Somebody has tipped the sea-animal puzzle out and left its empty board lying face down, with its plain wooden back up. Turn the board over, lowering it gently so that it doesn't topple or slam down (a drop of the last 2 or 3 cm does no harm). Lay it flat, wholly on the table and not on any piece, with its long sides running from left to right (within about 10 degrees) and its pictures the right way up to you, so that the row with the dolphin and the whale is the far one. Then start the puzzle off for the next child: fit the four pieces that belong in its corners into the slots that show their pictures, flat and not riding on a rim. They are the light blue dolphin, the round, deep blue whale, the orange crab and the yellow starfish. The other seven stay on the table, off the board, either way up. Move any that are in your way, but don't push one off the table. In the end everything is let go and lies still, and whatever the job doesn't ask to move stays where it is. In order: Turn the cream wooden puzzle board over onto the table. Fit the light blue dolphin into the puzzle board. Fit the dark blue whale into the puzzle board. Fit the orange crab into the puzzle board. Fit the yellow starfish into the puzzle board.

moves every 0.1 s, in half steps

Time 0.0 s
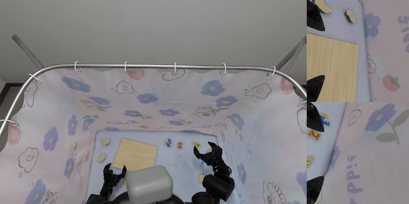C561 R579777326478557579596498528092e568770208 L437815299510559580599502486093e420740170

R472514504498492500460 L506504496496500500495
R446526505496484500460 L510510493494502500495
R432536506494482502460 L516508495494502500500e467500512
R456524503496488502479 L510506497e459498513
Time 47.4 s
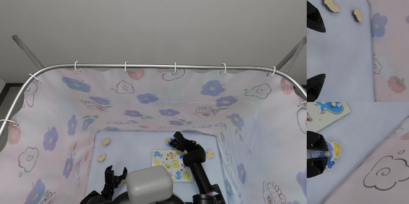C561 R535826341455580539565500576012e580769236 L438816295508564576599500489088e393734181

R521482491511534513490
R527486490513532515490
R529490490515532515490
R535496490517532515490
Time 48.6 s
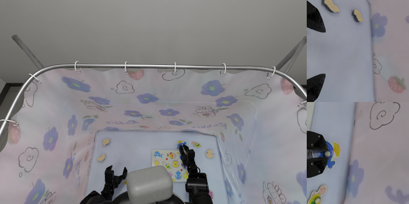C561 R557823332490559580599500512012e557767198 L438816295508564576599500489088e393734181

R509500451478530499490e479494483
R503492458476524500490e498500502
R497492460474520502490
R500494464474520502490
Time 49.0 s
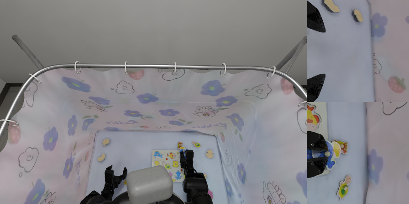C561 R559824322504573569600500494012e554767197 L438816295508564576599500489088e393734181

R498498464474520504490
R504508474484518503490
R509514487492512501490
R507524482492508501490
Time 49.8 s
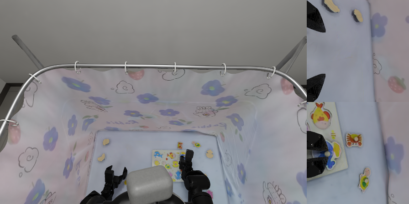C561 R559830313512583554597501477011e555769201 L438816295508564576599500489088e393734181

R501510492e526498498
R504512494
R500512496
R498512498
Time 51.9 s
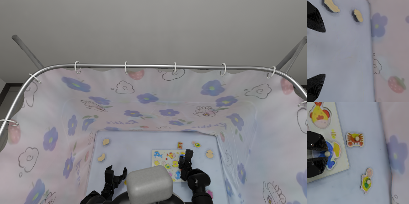C561 R559832314512584553597501476011e568768202 L438816295508564576599500489088e393734181

R503508492
R492508497
R492506501
R490506505e525496508
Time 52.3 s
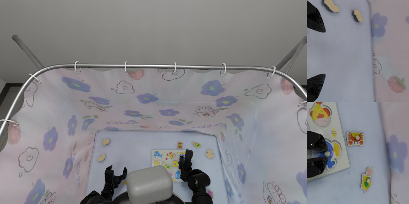C561 R559832314514583553597500476011e571767202 L438816295508564576599500489088e393734181

R496506500e535492508
R502504496
R506500498
R504500500
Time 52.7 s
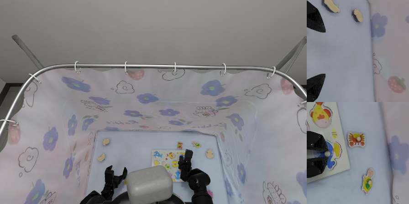C561 R559833313513584553597500476011e575766203 L438816295508564576599500489088e393734181

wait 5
R502502500
hold
hold
R500502500502500500540
R500502500502500500540
R498500498500500500540
R498498502500500500534
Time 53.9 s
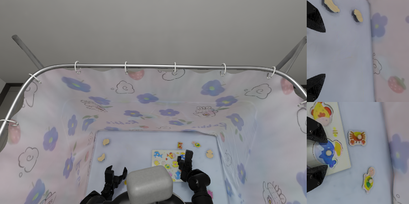C561 R560834313513584553597500476049e575766202 L438816295508564576599500489088e393734181

R496496504502500502521
R498496504502500502512
hold
hold
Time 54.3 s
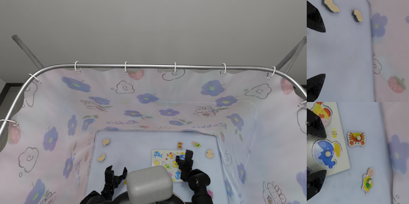C561 R559833313513584553597501476070e575766204 L438816295508564576599500489088e393734181

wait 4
R493464522494488500500
R489428545486476503500
R493430585494478502500
R494466591496482500500e526510621
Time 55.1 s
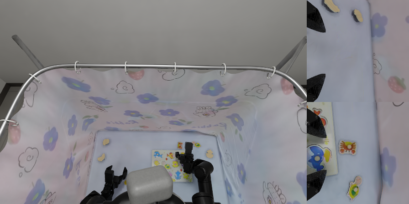C561 R556824321504588547600501491070e576770219 L438816295508564576599500489088e393734181

R486492571492484501500e535496608
R495494548496488498500
R492510533496490500500
R492524525494490500500
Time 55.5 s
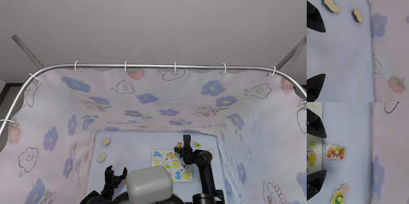C561 R555825330500590544600501500070e581769234 L438816295508564576599500489088e393734181

R497524522494492498500e542478537
R497518518496494500500e548476533
R501518512496494498500
R495514510498494498500
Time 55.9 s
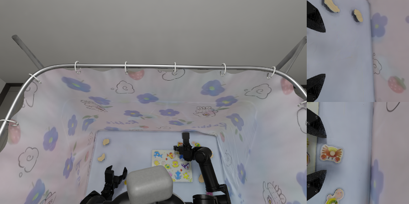C561 R554829334498591541600501504070e587765239 L438816295508564576599500489088e393734181

R497510510
R499510508498496500500e523484519
R499510508e525482520
R503508508498496498500
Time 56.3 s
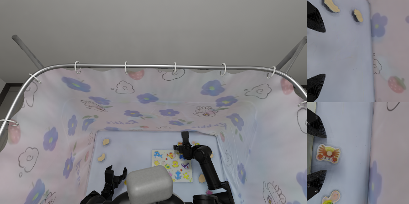C561 R554830335497591540600500506070e590763242 L438816295508564576599500489088e393734181

R496508506
R500506506
R502504502
hold
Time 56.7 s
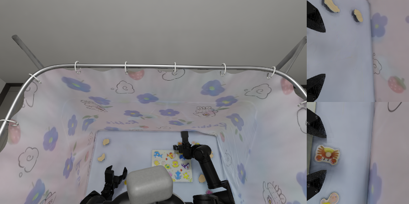C561 R553831336497592540600500508070e590763243 L438816295508564576599500489088e393734181

hold
R500508506498500500460
R503516510498500500460
R501510508500500500460
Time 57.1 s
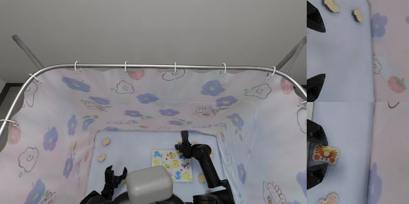C561 R554833337496592539600501508042e590763244 L438816295508564576599500489088e393734181

R500504502500500500460
R500500500500500500470
R500500500500500498484
R500500500500500498490
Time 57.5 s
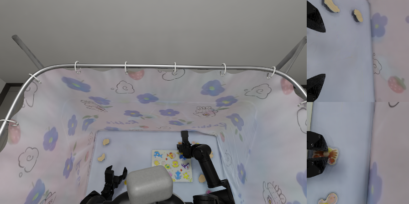C561 R554833337497592539600500508011e590763245 L438816295508564576599500489088e393734181

R498500500500500500490
R489474489498486500490
R483450479498474500490
R479446477500468498490e547462521
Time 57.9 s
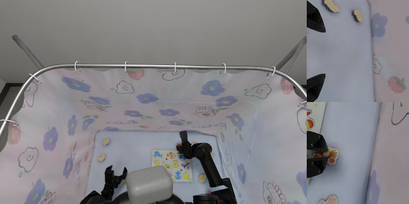C561 R551828333492593537598501520011e593761246 L438816295508564576599500489088e393734181

R474462470498464498490e552456525
R469480458494462496490
R465486456492462495490
R461490456492462495490e520468535
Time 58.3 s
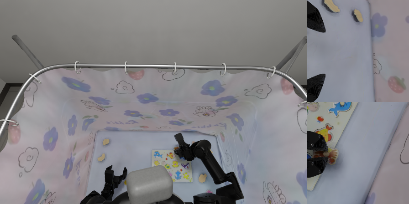C561 R544824324485595528589501546011e600754251 L438816295508564576599500489088e393734181

R463490460494464496490e522464537
R469496458494464494490
R465498456496462492490
R461496456498462494490
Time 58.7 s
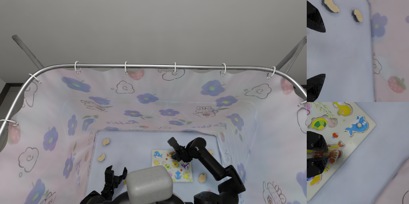C561 R538824316483597520576500565011e602750257 L438816295508564576599500489088e393734181

R459496456498462496490e510470535
R463498456500462498490e518460535
R469498456502460498490
R465498452502460500490
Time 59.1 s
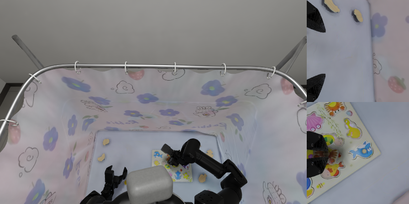C561 R529823305478597512552501585011e604744263 L438816295508564576599500489088e393734181

R463498452502460502490
R463498452504462506490e519458521
R465498452504462508490e521456519
R473500452504462506490
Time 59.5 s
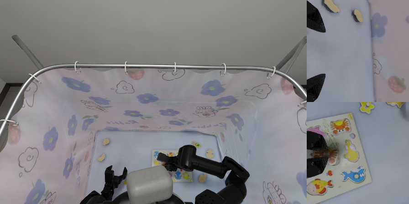C561 R521823295471595507527501596011e607737266 L438816295508564576599500489088e393734181

R467500452503462508490
R465502450501462508490
R469504452503464508490
R469510452501464508490
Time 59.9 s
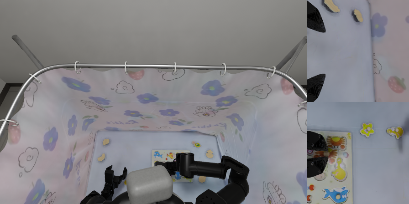C561 R514823287464593501503500600011e608733268 L438816295508564576599500489088e393734181

R473514454500466506490
R482512471500478502490
R489516481500484500490
R487520489502486502490
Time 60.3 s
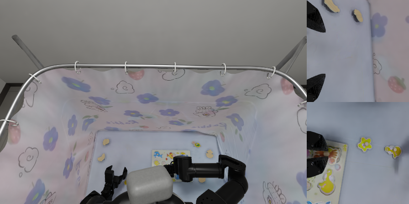C561 R510826279462592493483500599011e607732271 L438816295508564576599500489088e393734181

R493522488500490500490
R495518490500492500490
R494514494500492500490
R496512494500494500490
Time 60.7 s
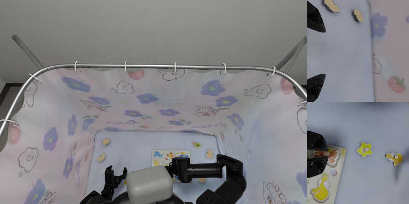C561 R508830277462592490477501597011e605733272 L438816295508564576599500489088e393734181

R494510498502496500490
R498506498
R498506500
R500508504
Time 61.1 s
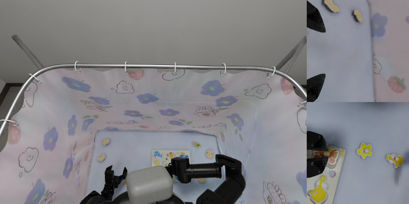C561 R508831276462592490476500597011e605734273 L438816295508564576599500489088e393734181

R498510502
R498508500
R500506500
R502506500
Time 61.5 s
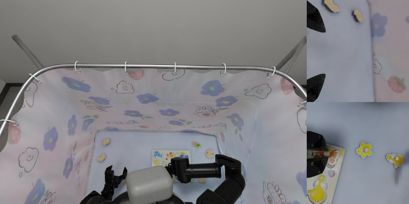C561 R507832277462592490476500597011e604734273 L438816295508564576599500489088e393734181

R502506500
R504506500
R504504500
R504504500
R504506500
R504506500
R502504506
R503502512
R505500516
R507498520
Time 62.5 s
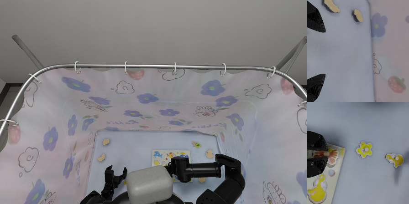C561 R507832277462592490475501597011e604734273 L438816295508564576599500489088e393734181

R507498520
R503498518
R503502508
R502502504
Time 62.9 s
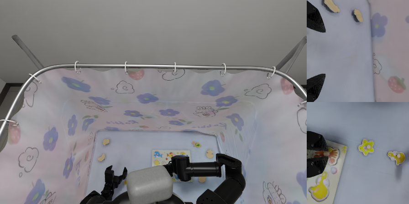C561 R508832279462592490476501597011e604733273 L438816295508564576599500489088e393734181

R500502498
R497502492
R496500496
R494498500
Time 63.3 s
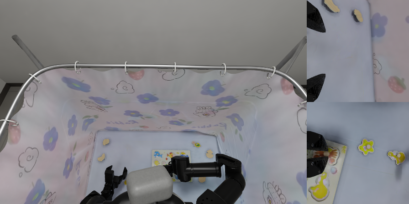C561 R508832279462592491476500597011e604734273 L438816295508564576599500489088e393734181

R496498504
R499502508
R500506504
R502508500
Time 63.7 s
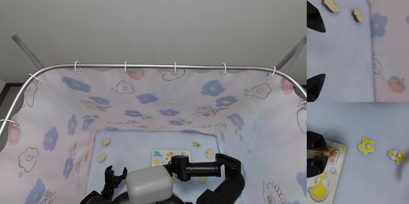C561 R508832280462592490476500597011e604734273 L438816295508564576599500489088e393734181

R500506498
R502504498
R502502498
hold
hold
R502500498
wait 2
R502500498500500500540
R502500498500500500540
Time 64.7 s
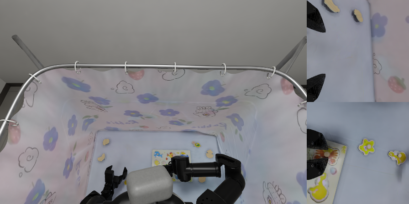C561 R508833279462592491476500597027e604734273 L438816295508564576599500489088e393734181

R500498500500500502540
R496498502500500502534
R498498502500500500522
R498498502500500500512
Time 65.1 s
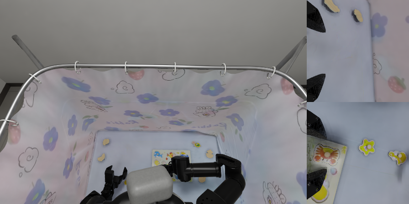C561 R508833279462592491476500597067e604734273 L438816295508564576599500489088e393734181

hold
hold
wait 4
R484468493500484502500
R465434484498470504500
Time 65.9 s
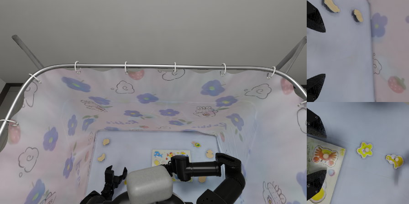C561 R508831278463592488472501596070e604733274 L438816295508564576599500489088e393734181

R443442480501466508500
R436470478500468506500
R450488475498476502500
R451500481500476504500e455518525
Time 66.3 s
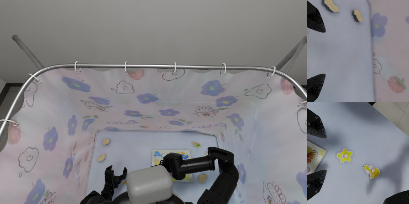C561 R496822273462590479452501588070e596731283 L438816295508564576599500489088e393734181

R448510477500474504500e451522523
R452514475498478502500
R473510486498488500500
R484518495500490500500
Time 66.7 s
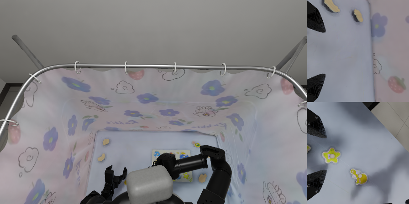C561 R487824269464589472439500579070e587734287 L438816295508564576599500489088e393734181

R486524495500488500500
R488524493498490500500
R492520497500492500500
R494518496500494500500
